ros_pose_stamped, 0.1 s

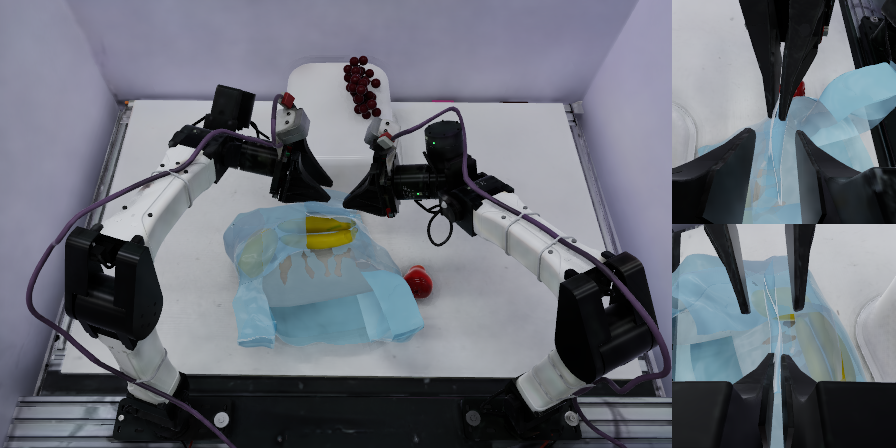R 322 -6 235, 15 95 -27, 96 -21 -19, 7. L 331 36 262, -11 -97 -23, -98 7 17, 29. Camera -168 12 974, 51 1 -86, 0 -100 -1
right_pose: {position: {x: 0.3225, y: -0.0057, z: 0.2350}, orientation: {x: -0.655, y: -0.455, z: -0.418, w: 0.435}}
right_gripper: {position: 0.0066}
left_pose: {position: {x: 0.3307, y: 0.0363, z: 0.2620}, orientation: {x: 0.573, y: -0.536, z: 0.372, w: 0.496}}
left_gripper: {position: 0.0287}

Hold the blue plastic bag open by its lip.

right_pose: {position: {x: 0.3233, y: -0.0086, z: 0.2419}, orientation: {x: -0.649, y: -0.455, z: -0.431, w: 0.431}}
right_gripper: {position: 0.0000}
left_pose: {position: {x: 0.3344, y: 0.0530, z: 0.2563}, orientation: {x: 0.602, y: -0.529, z: 0.362, w: 0.476}}
left_gripper: {position: 0.0297}
